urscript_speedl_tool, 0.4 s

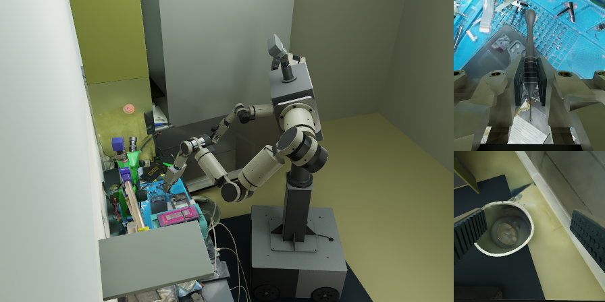R -110 1398 2133, -59 81 3, 5 1 100, 76. L -273 1200 1443, -36 90 25, 57 0 82, 12. Base. Camera 1257, 0 56 83, 100 0 0

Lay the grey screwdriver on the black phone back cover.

speedl(in_tool([0.000, 0.000, 0.000, 0.00, 0.00, 0.00]), a=5) # right
rq_move(0) # right
speedl(in_tool([-0.015, -0.049, -0.007, -0.08, 0.00, 0.17]), a=5) # left
rq_move(255) # left
set_base([0.000, 0.000, 0.000])
